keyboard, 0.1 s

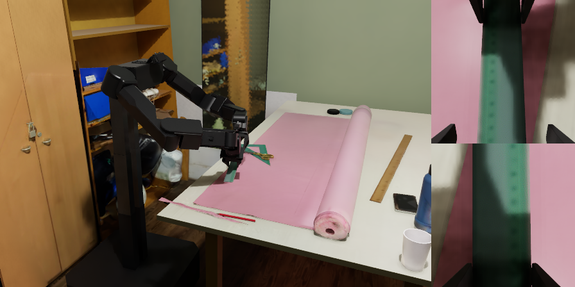R 81 721 1693, 8 88 46, 98 0 -18, 40. L 102 699 1813, -12 74 -66, -98 0 17, 63. Camera 796, 0 34 94, 100 0 0

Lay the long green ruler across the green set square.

R> x3
